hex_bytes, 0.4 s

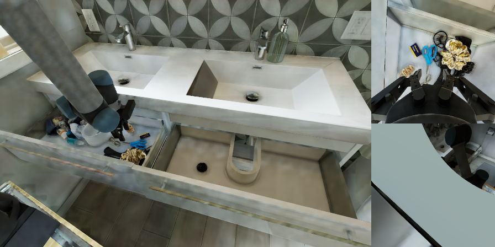R -320 599 560, 1 100 -1, -6 -1 -100, 61. Camera 445, -5 70 71, 100 6 0

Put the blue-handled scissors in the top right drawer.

7EE76DA5080780D7AD49F
